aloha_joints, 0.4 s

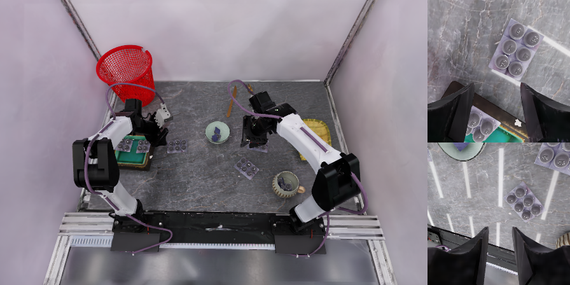R joints 26 89 76 -55 -9 28, 276 -115 160, 27 32 -91, 6 -95 -32, 33. L joints 2 97 64 -36 33 54, 357 246 75, 31 -54 -78, -86 -51 2, 62. Camera -170 -23 956, 49 4 -87, 2 -100 -4
[0.031, 1.699, 1.111, -0.625, 0.570, 0.949, 0.72, 0.452, 1.553, 1.334, -0.953, -0.162, 0.486, 0.39]

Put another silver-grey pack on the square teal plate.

[-0.126, 1.852, 1.260, -0.835, 0.576, 1.301, 0.73, 0.536, 1.941, 1.751, -0.846, -0.353, 0.829, 0.39]
